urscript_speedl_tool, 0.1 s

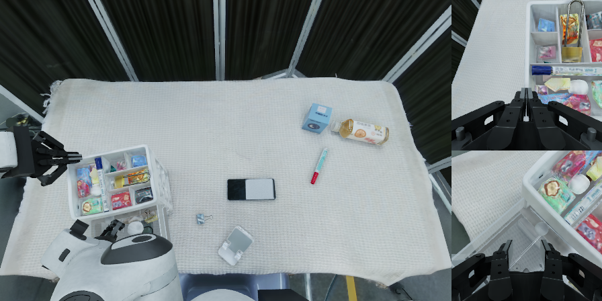R -296 660 21, -35 88 32, 53 -10 84, 37. L -378 588 207, 42 85 32, 23 25 -94, 1. Camera 851, 1 93 36, 100 -1 0

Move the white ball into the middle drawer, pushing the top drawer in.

speedl(in_tool([0.007, 0.014, 0.010, -0.18, 0.13, 0.52]), a=5) # right
rq_move(142) # right
speedl(in_tool([0.000, 0.000, 0.000, 0.00, 0.00, 0.00]), a=5) # left
rq_move(255) # left
